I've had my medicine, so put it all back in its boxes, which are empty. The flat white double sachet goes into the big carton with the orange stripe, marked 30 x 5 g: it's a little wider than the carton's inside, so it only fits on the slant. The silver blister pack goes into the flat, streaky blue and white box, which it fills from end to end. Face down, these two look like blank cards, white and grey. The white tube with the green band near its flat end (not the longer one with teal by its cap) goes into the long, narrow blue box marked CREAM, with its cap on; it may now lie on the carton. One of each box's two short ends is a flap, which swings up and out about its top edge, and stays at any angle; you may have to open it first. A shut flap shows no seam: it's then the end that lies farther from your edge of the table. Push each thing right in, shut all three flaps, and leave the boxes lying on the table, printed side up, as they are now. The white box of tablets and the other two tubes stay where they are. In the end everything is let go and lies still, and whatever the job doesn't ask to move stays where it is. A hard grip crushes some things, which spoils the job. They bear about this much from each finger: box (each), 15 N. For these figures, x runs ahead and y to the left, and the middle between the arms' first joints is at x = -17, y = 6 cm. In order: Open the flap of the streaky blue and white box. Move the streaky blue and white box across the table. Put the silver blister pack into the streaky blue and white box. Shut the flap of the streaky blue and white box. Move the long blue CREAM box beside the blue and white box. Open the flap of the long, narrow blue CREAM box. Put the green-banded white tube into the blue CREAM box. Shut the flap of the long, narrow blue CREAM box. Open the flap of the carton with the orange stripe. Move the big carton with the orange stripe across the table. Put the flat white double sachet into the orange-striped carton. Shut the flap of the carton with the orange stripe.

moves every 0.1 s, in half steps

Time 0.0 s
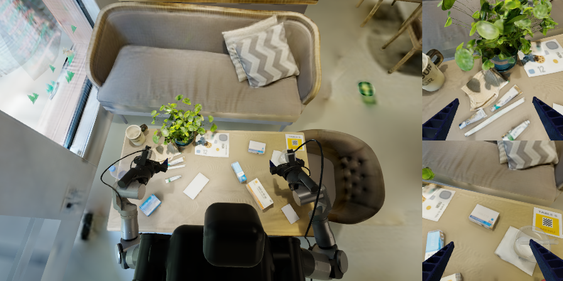C567 R587776339481560578597498525104e613746224 L429778342524560576596498471103e414761232

Le475484492
Le451468484
L500504498e443460483
L502504496e447456486
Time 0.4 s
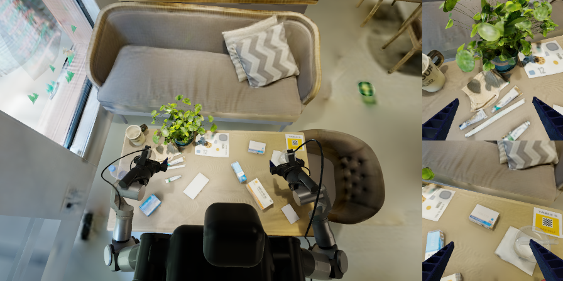C567 R587776339481560578597498525104e613746224 L429777343524560577596498472103e406755230

L502504496e449452490
L502504498e450450492
L502504498e444440493
L502506496e442430495
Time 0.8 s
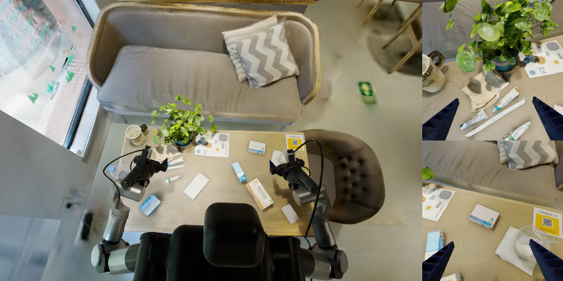C567 R587776339481560578597498525104e613746224 L429777343524560577596499471103e397747229

L502506496e442424499
L502504496e444418503
L502504496e447414508
L502504496e451410512
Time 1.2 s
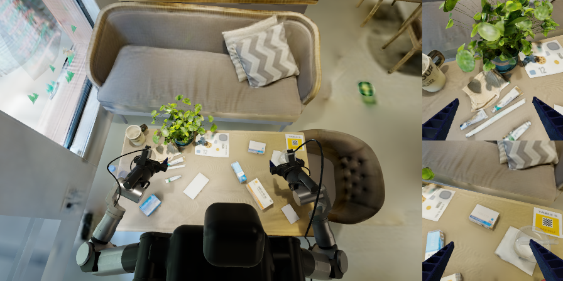C567 R587776339481560578597498525104e613746224 L429777343523560577596499472103e390736229

L502504496e457408517
L502504494e467422515
L502504494
L502502496
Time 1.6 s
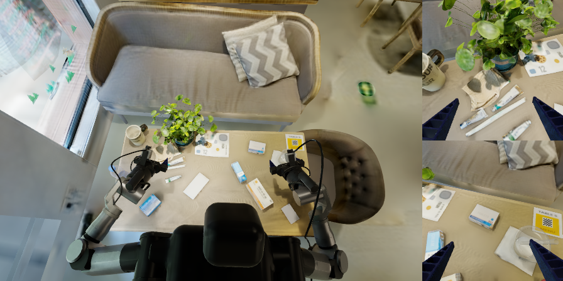C567 R587776339481560578597498525104e613746224 L429778343524560576596499471103e385727231

hold
hold
hold
hold
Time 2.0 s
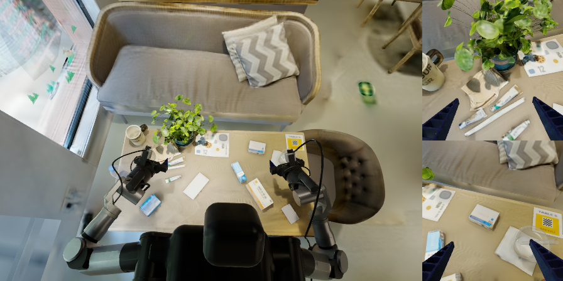C567 R587776339481560578597498525104e613746224 L429778342524560576596498471103e384725231

hold
hold
hold
L499510492492502503500
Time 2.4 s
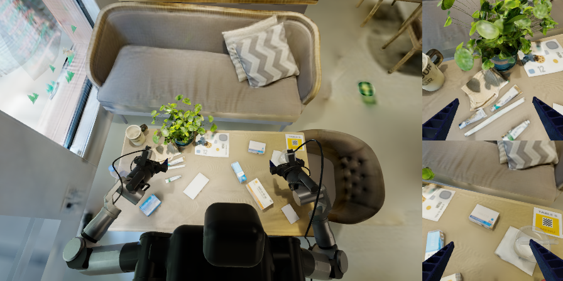C567 R587776339481560578597498525104e613746224 L429778342524561575596498471103e384723232

L497520482486506505500
L494532469475510508500
L491542459467510511500
L489544457467512515500
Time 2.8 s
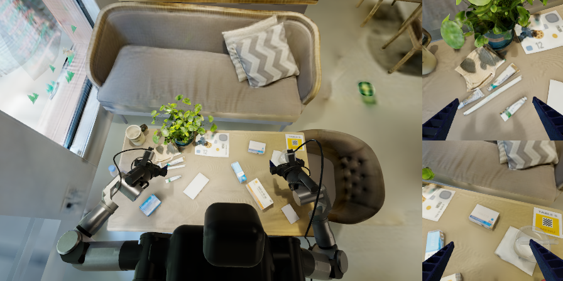C567 R587776339481560578597498525104e613746224 L429786335524576560594498465103e382715238

L491544457467514515500
L491544457467512515500
L489544459466512517500
L491544457466512517500
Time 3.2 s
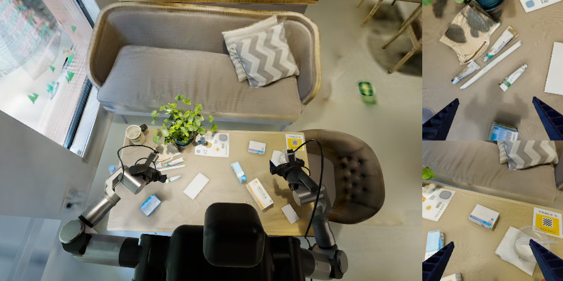C567 R587776339481560578597498525104e613746224 L426795325519591537590499456103e383714246

L493544459469512516500
L495536459468512518500
L493530457466512517500
L495522459468512518500
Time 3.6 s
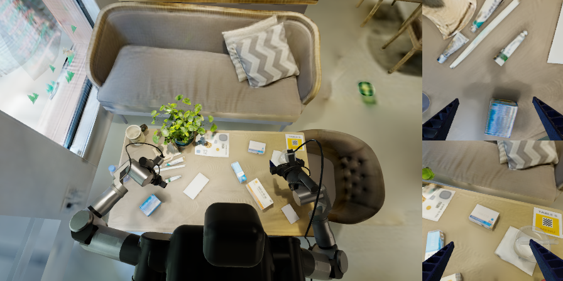C567 R587776339481560578597498525104e613746224 L425803315508599512586499449103e387719255

L493518457468512519500
L493520459470514522500
L493524459470512522500
L493540459472512520500
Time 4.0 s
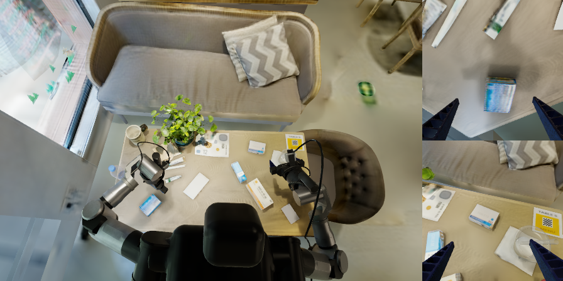C567 R587776339481560578597498525104e613746224 L423808306493599490581500441103e393725264

L493552463474510518500
L494542471481506514500
L496534480485506513500e524508528
L495532482487506511500e522502528
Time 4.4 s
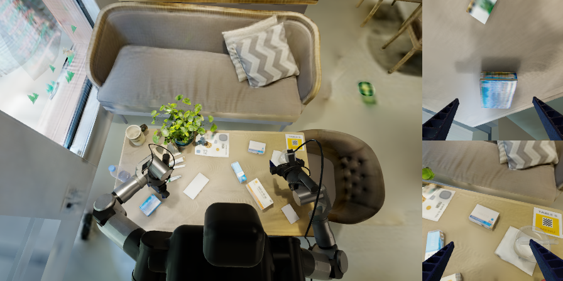C567 R587776339481560578597498525104e613746224 L422816301483596478578500438103e399730269

L497528482489506509500
L497522486491504507500
L497518490491504507500
L498512494494502505500e513494517
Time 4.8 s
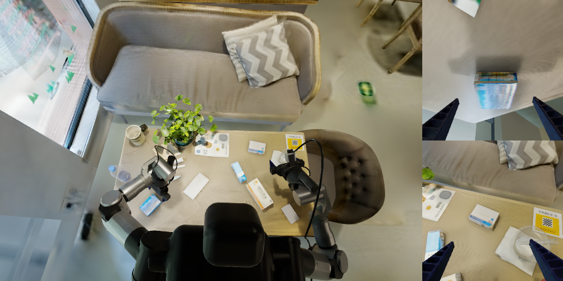C567 R587776339481560578597498525104e613746224 L422821297476593472576500435103e403732272

L498510496496502504500e509488517
L494508498
L498508494496500504500
L500508494496502504500
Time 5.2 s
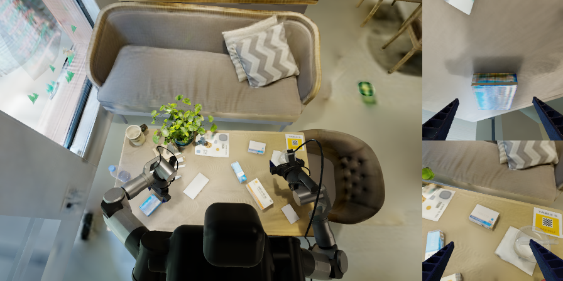C567 R587776339481560578597498525104e613746224 L421823296474592470575500434103e405732275

L500508496496502504500
L498508496e509492513
L500504498e505490512
hold
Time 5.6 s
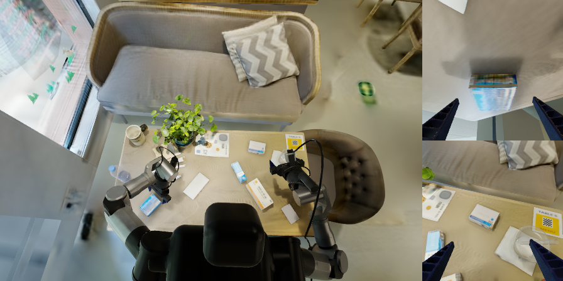C567 R587776339481560578597498525104e613746224 L421825295472591468575500434103e406731276

hold
hold
L498508500500502502500
L494516498
L496526498500502500495
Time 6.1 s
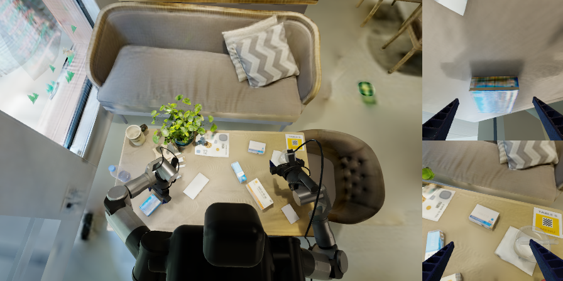C567 R587776339481560578597498525104e613746224 L420827295472591469574500433103e407732276

L494528498500502500495
L496524496498502500494
L498514498498500500494
L500512500500500500494
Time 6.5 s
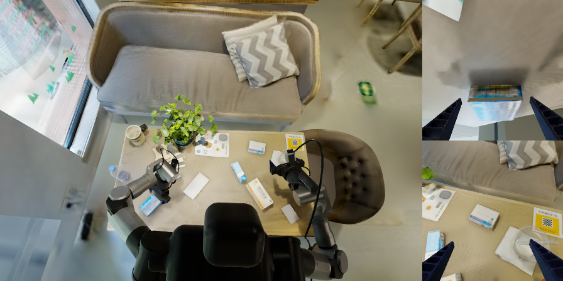C567 R587776339481560578597498525104e613746224 L420831295471591469574500433095e408734276

L500514500500500500494e504498506
L500514498500500500495e505498506
L498506502
L500502500500500500494
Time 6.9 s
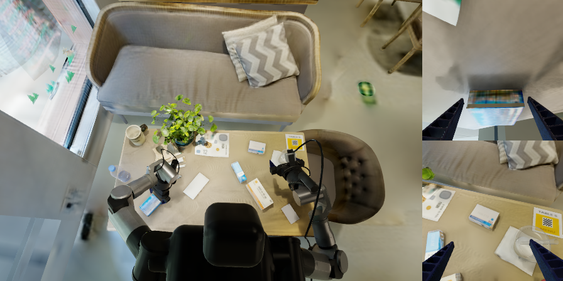C567 R587776339481560578597498525104e613746224 L420833295471591469574500433090e409734277

L500502500500502500495
L502502500500502500494
L502500500500500500494
L500500500500500500494
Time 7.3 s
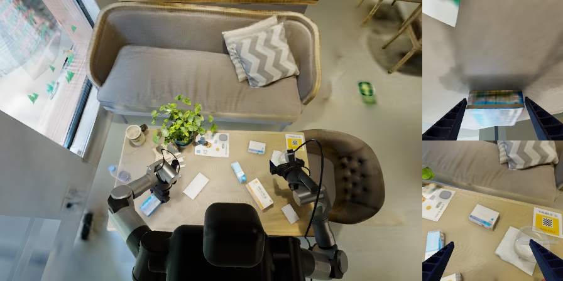C567 R587776339481560578597498525104e613746224 L420833295471591469574500432081e409734277

L500500500500500500494
L500500500500500500494
L500500500500500500494
L500500500500500500494
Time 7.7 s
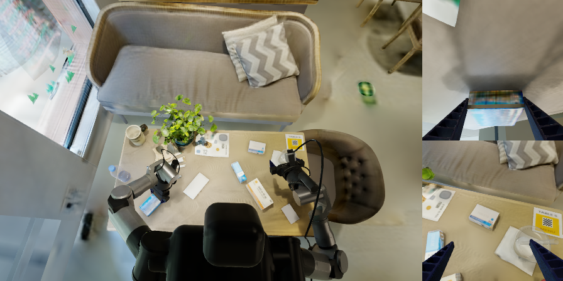C567 R587776339481560578597498525104e613746224 L420833295471591469574500432075e409734277

L500500500500500500495
L500500500500500500495
L500498502506500495507
L502498502511500489500
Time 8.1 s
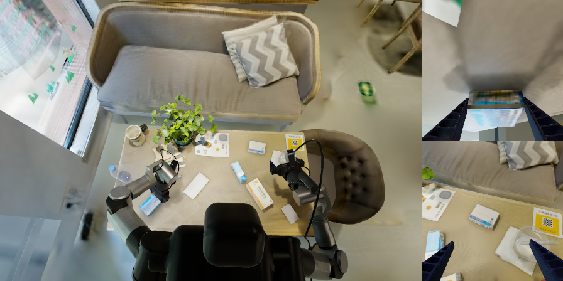C567 R587776339481560578597498525104e613746224 L420833295474592471574500432075e406733275

L502498500520500482500
L504498500526500476500
L502496498526500476500
L506498498526500476500
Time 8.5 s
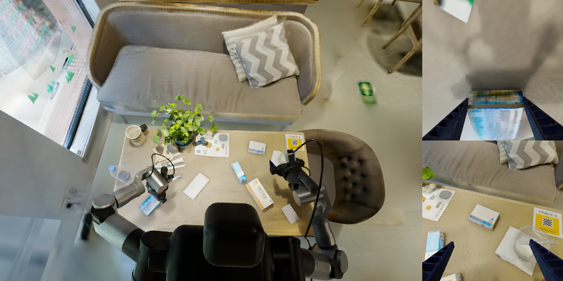C567 R587776339481560578597498525104e613746224 L420832296489599489574501433075e395726266

L506498500526500474500
L504498498526500474500
L502498498526502476500
L502500496524502476500
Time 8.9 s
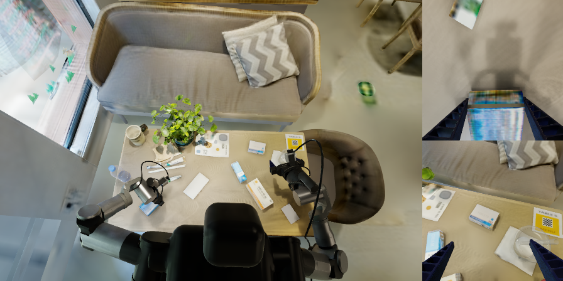C567 R587776339481560578597498525104e613746224 L421832297508599509573500432075e387718254

L502500496526500476500
L500498498526498476500
L502498494524500474500
L498498498526500476500
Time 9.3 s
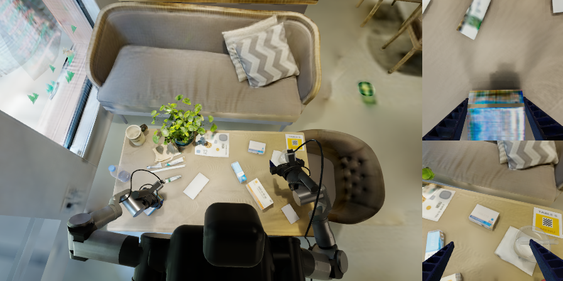C567 R587776339481560578597498525104e613746224 L422831297526592528573500432075e383713246

L494502496520498482500
L494502496513498487500
L496502498506500495514
L496502496500500500512
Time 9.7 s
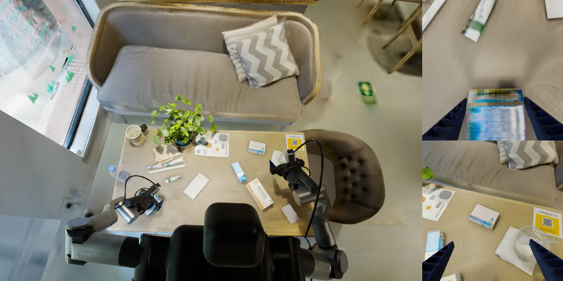C567 R587776339481560578597498525104e613746224 L422831297533587536573500432083e382712243

L498500498500500500507
hold
hold
hold
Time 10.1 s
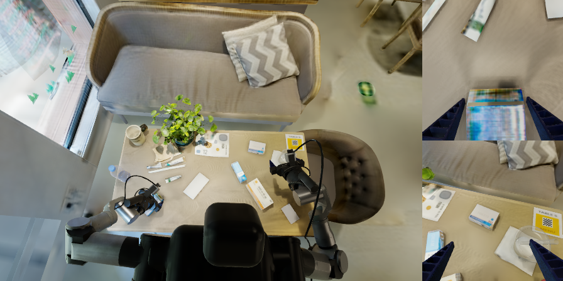C567 R587776339481560578597498525104e613746224 L422831297533587536573500432086e382712243

L500502498494500505500
L498502498489500511500
L505498506483500517500
L504498504476500520500
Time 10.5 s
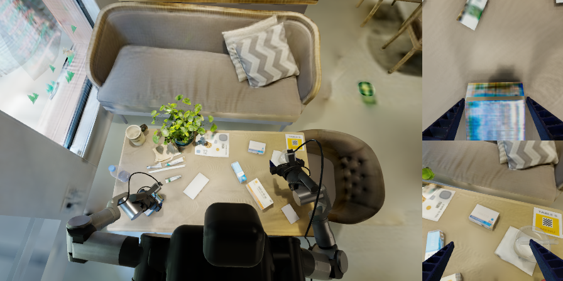C567 R587776339481560578597498525104e613746224 L420833295525593527574500433086e383713245

L507494509476502522500
L504498506476502524500
L506500504474500522500
L504500504474500524500
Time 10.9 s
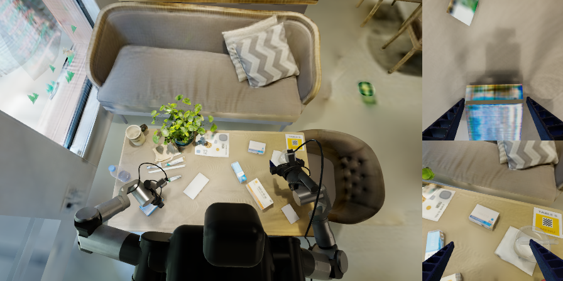C567 R587776339481560578597498525104e613746224 L421832295506600506574499432086e387719255

L502498504476500524500
L502498504476500524500
L498500504474500524500
L500500504474500524500
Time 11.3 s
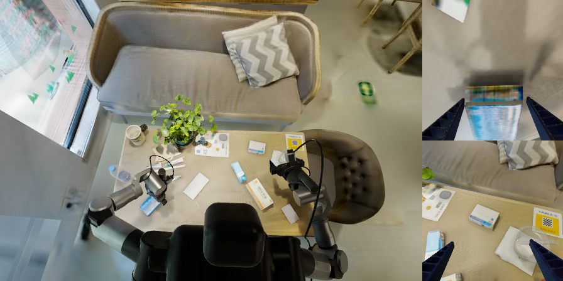C567 R587776339481560578597498525104e613746224 L421832295488598487574499432086e395727266

L498500504474500526500
L500500504474500526500
L498500504480500520500
L496500504487500515500e542524524
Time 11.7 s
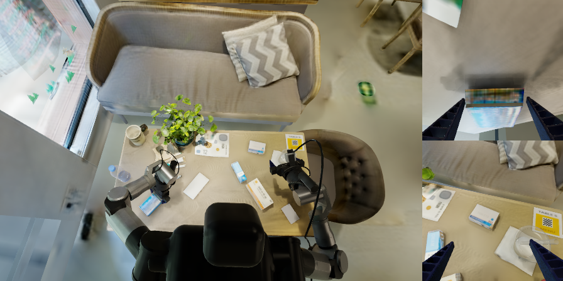C567 R587776339481560578597498525104e613746224 L420832295473592471573500432086e406733275

L496500500493500507500
hold
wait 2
L498500502
L494500500
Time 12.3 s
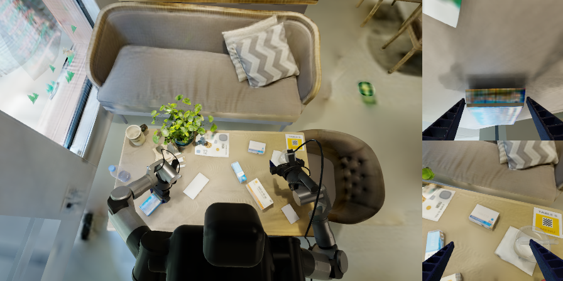C567 R587776339481560578597498525104e613746224 L420832295471591469573500432086e409735276

L494500500500500500495
L500500500500500500495
L502500502500500500494
L502500502500500500494
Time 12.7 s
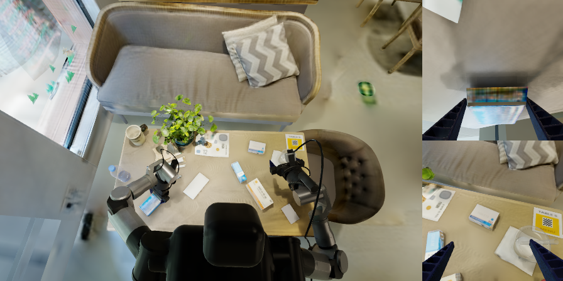C567 R587776339481560578597498525104e613746224 L419832295471590469574500432081e408735276

L502500502500500500494
L502500500500500498494
L502500500500500498494
L502500500500500500494
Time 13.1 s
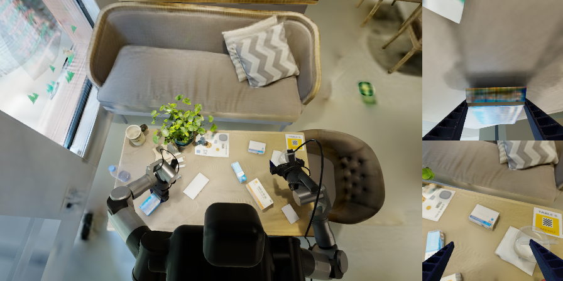C567 R587776339481560578597498525104e613746224 L419832295471591469574500432075e408735276

L502500500500500500495
L500500500500500500495
L500498500504500494507
L500498500511500489500
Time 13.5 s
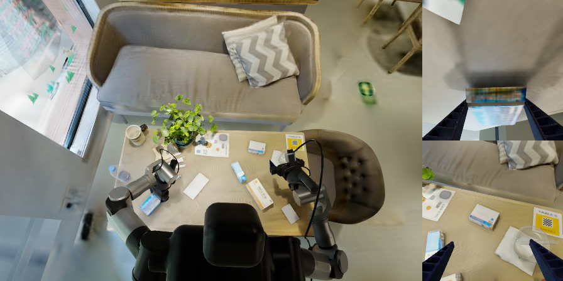C567 R587776339481560578597498525104e613746224 L419832295474592471574500432075e406733274

L502498500520500482500
L504498500526500478500
L502498498526500476500
L504498498526502474500
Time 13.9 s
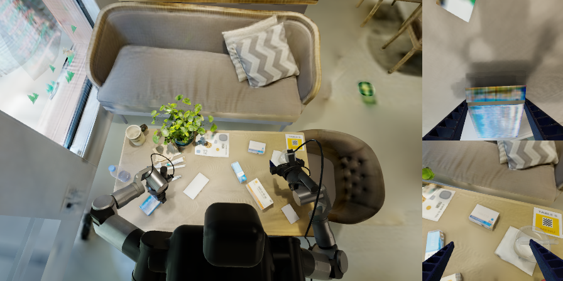C567 R587776339481560578597498525104e613746224 L420832296489599489574500433075e395727265

L504498498526502474500
L504498498526500474500
L502498496526500476500
L500498496526500476500
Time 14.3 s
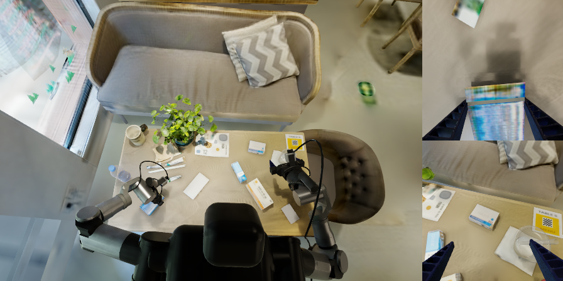C567 R587776339481560578597498525104e613746224 L421831297508599509574500432075e386718253

L502498496526500476500
L500500496526500476500
L500500496526500476500
L498498496524500476500
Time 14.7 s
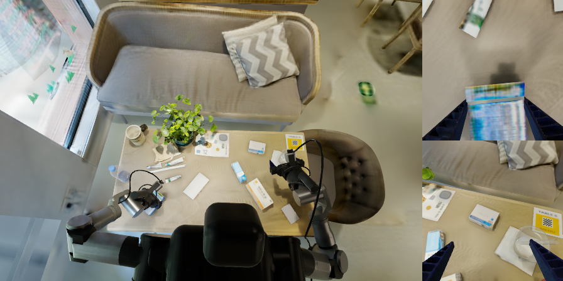C567 R587776339481560578597498525104e613746224 L422831297526592529573500432075e383713245

L496500496520500482500
L493502493513498487500
L495504494506500495514
L494504496500500500512
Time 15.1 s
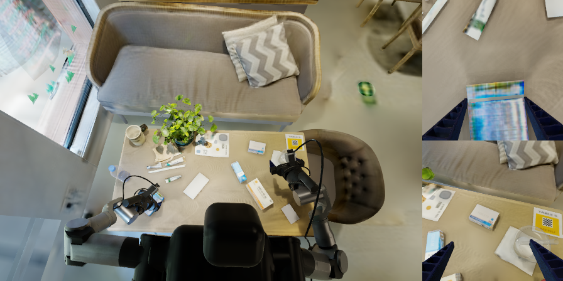C567 R587776339481560578597498525104e613746224 L421831297533587536574500432082e382711242

L500500500500500500507
hold
hold
hold
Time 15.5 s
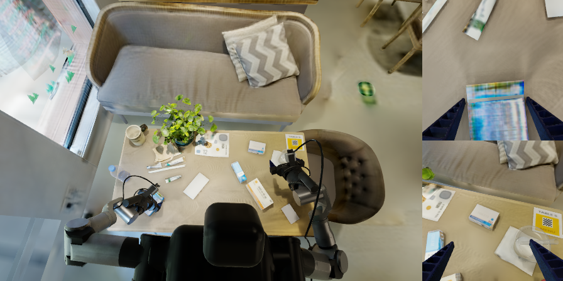C567 R587776339481560578597498525104e613746224 L421831297533587536573500432086e382711242

L500500500494500505500
L500502498489500509500
L504498502483500517500
L502500500476500522500
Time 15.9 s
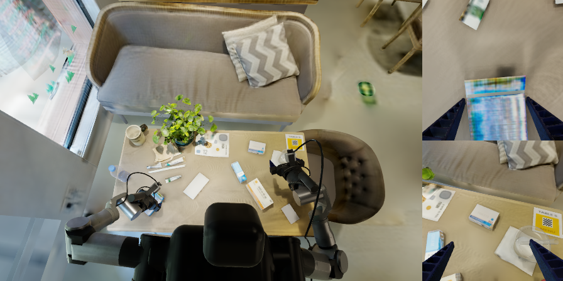C567 R587776339481560578597498525104e613746224 L420832295524594526574500433086e383713245

L507496509476502522500
L506498504474502524500
L504498504474500524500
L502500502474500524500
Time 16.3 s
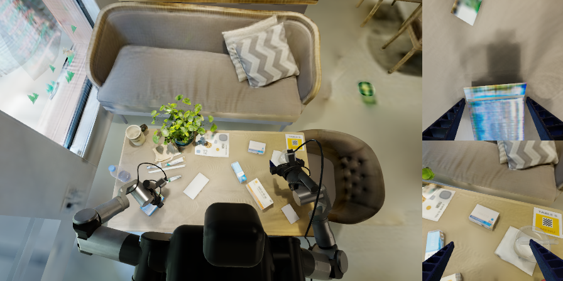C567 R587776339481560578597498525104e613746224 L420831295506600507574500432086e386719253

L500500502474500524500
L502500500474500524500
L500500500474500524500
L500502500474500524500
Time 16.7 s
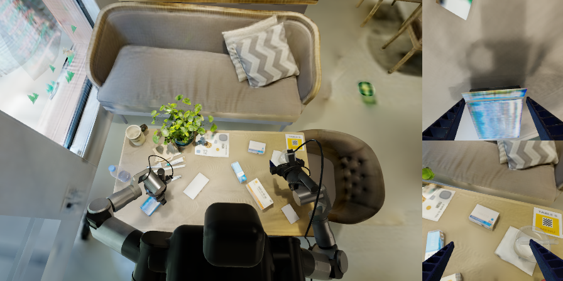C567 R587776339481560578597498525104e613746224 L420831295489599487574500433086e395727264

L498502502474500526500
L498500502472502526500
L498500502478500520500
L496500502485500515500
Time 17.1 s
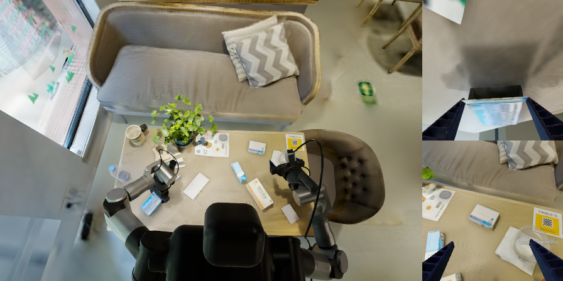C567 R587776339481560578597498525104e613746224 L420831295473592471574500432086e406734274

L494500498491500507500
hold
hold
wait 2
L500500500500492502500
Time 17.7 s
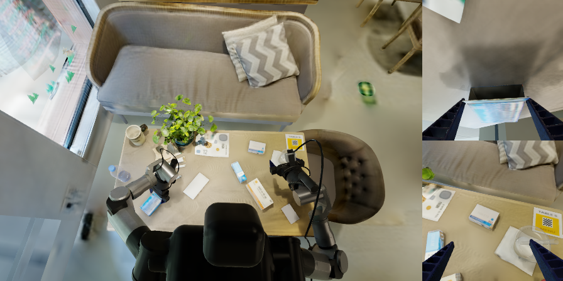C567 R587776339481560578597498525104e613746224 L419831295472591468574500433086e408735276

L502500504500482502500
L504500506500488500495
L502500504500496498495
L502500500500500498494
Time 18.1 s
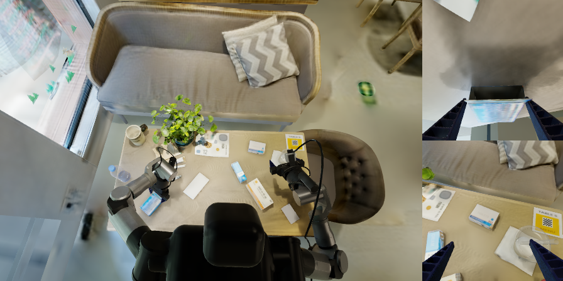C567 R587776339481560578597498525104e613746224 L419831295474590466578500438081e409735276

L502500502502500500494
L502500502502500500494
L502500500500500500494
L502500500500500500494
